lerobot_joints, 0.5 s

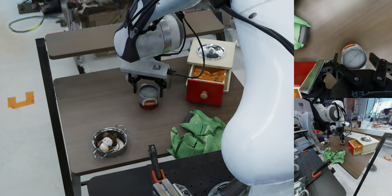R joints 6 48 1 -103 -4 151 37, 632 90 50, 0 0 -100, 44 90 0, 82. Camera -364 319 898, 74 -17 -65, -22 -98 0
{"j1.pos": 6.3, "j2.pos": 48.3, "j3.pos": 1.2, "j4.pos": -102.6, "j5.pos": -3.7, "j6.pos": 151.4, "j7.pos": 36.9, "grip.pos": 93}

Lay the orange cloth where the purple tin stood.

{"j1.pos": 5.4, "j2.pos": 35.0, "j3.pos": -0.3, "j4.pos": -110.5, "j5.pos": -4.6, "j6.pos": 148.6, "j7.pos": 35.6, "grip.pos": 48}
